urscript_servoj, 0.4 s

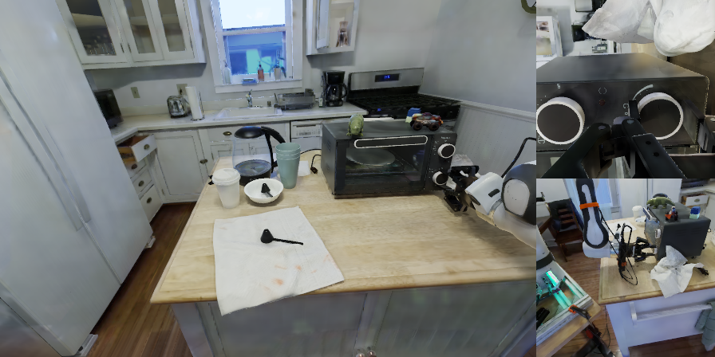R joints 0 31 -23 -153 -160 100 102, 444 -307 70, 74 -66 -14, -11 9 -99, 43. Camera 316 473 417, 71 -53 -46, -63 -77 -7
servoj([0.0034, 0.5383, -0.3930, -2.6726, -2.7985, 1.7415, 1.7790])
rq_move(131)

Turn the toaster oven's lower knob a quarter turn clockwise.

servoj([0.0091, 0.5322, -0.4004, -2.6787, -2.8249, 1.7291, 1.7797])
rq_move(80)
